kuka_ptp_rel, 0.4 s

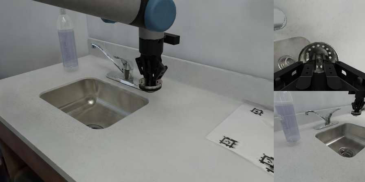R joints -200 -65 82 -107 -90 -6, 660 -97 91, 0 0 -100, -24 -97 0, 12. Camera 80 -487 404, 71 55 -44, 61 -79 0

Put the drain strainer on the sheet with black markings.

PTP_REL {A1 -10.70, A2 11.88, A3 -16.13, A4 4.35, A5 -0.09, A6 -2.54}
GRIP(0.0)
